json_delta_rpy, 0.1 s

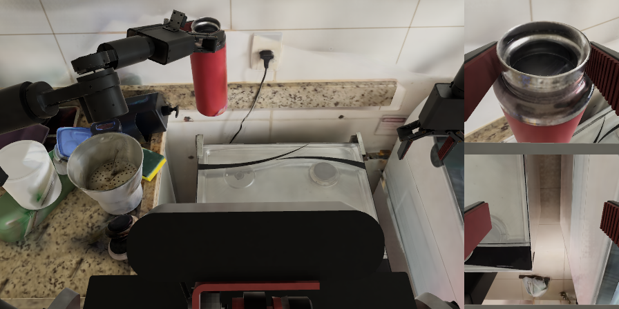R 456 -427 161, 3 3 -100, -2 -100 -3, 86. L 660 70 380, 79 -47 -40, -51 -86 -2, 66. Camera -152 12 941, 63 1 -78, -1 -100 -2

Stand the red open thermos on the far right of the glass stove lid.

{"left": {"position": {"x": -6.6, "y": -23.5, "z": -8.8}, "rotation": {"roll": 0.1, "pitch": 0.1, "yaw": -1.4}, "grip": 0.30}}
